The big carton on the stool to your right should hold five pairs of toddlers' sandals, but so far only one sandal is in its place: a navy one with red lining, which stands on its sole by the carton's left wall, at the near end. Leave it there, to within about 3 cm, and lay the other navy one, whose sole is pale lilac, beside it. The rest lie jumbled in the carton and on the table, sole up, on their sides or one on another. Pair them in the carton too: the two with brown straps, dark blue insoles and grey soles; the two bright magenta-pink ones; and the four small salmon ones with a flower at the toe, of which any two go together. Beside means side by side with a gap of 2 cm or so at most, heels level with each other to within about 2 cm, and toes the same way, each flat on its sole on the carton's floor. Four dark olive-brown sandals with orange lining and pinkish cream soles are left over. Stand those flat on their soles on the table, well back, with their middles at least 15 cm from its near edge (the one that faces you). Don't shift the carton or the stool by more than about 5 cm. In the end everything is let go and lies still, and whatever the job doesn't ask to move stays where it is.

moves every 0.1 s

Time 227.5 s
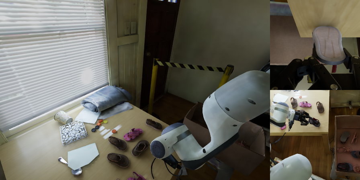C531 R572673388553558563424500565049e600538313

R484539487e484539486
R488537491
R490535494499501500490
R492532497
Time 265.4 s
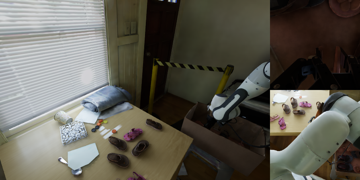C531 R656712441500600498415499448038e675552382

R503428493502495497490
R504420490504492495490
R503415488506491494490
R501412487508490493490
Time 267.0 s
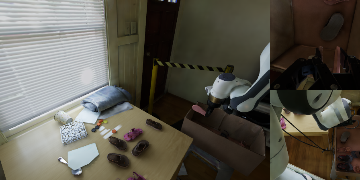C531 R632656426514595527439530426038e653505349

R466492489506496496490
R463493488507496495490
R470493492506497495490
R470496492506497494490
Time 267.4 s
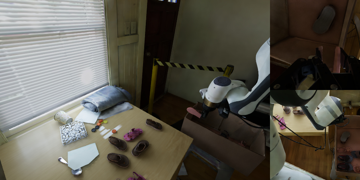C531 R621656420514594532444534425038e647505345

R469499492507496492490
R465501492508495491490
R471501497507496492490
R469507500507497493490
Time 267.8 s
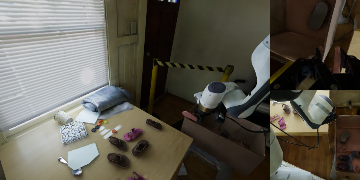C531 R611657413517592536450540423038e641505341

R467513502507497494490
R464518501507497493490
R469516503507498494490
R468522504507497494490
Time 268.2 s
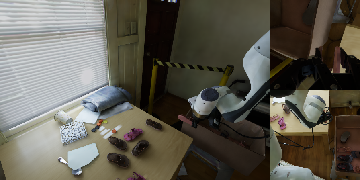C531 R603661409519590540454544423037e634509340

R470525505507497494490
R472527506507497494490
R476523507507497494490
R478520508507498495490
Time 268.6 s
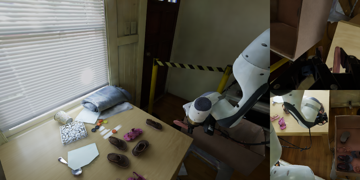C531 R597668406521588543458548423037e627514340

R480517509506498495490
R482514510506498496490
R483512510506498496490
R485510510506499497490
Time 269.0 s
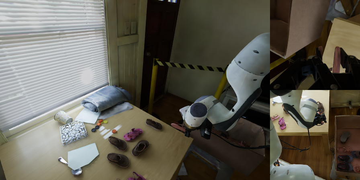C531 R594673405522586546461551423037e623518340

R487507510505499497490
R487507510505499497490
R487506510505499497490
R487507509505499497490
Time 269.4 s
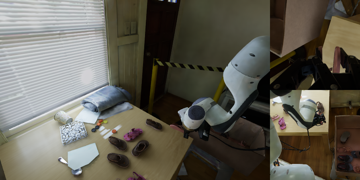C531 R592675405523586547462552423037e621520340

R488506509505499497490
R490504509505499497490
R491502510504500498490
R492500510504500498490
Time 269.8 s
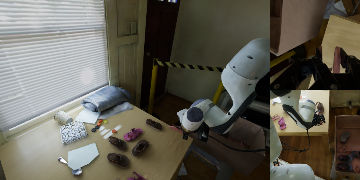C531 R591676404523585547463552423037e619521339

R493500511504500498490
R493500510504500498490
R493500508503500498490
R495501505
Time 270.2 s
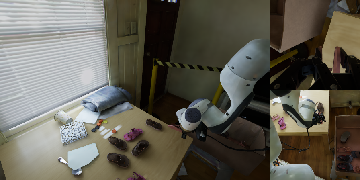C531 R590676407524583550464555425037e618522339

R497501502
hold
hold
R502500499
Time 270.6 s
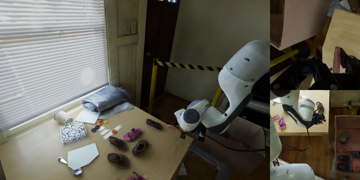C531 R589676407524583551465556425037e618523339

R502499499
R502499499
R502499499
R502499499
hold
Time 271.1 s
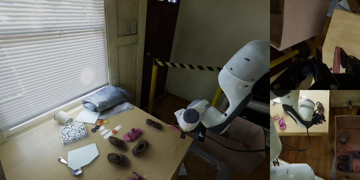C531 R589676407525583550464556425037e618523339

hold
hold
hold
hold
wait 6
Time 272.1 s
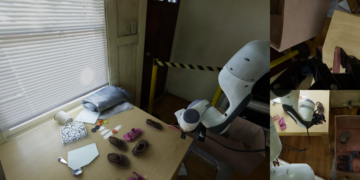C531 R589676407525583550464556425037e618523339

hold
hold
hold
hold
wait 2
